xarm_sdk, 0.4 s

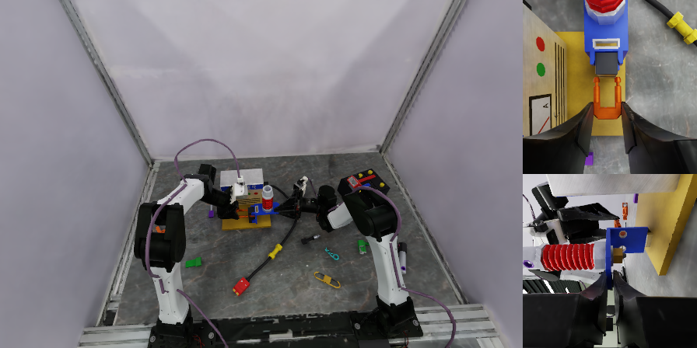R 390 -11 89, 21 98 -2, -2 -1 -100, 6. L 390 146 84, 3 -75 -66, -100 -4 -1, 38. Camera -123 67 893, 65 -2 -76, -5 -100 -2
right.set_servo_cartesian([390.3, -11.1, 89.1, -91.0, 1.2, -12.1])
right.set_gripper_position(60)
left.set_servo_cartesian([390.0, 145.8, 84.0, -179.4, -48.6, -88.4])
left.set_gripper_position(373)

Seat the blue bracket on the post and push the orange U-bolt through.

right.set_servo_cartesian([389.0, 0.8, 88.1, -91.7, 1.1, -12.2])
right.set_gripper_position(0)
left.set_servo_cartesian([390.1, 136.2, 81.1, -179.8, -48.6, -88.2])
left.set_gripper_position(0)
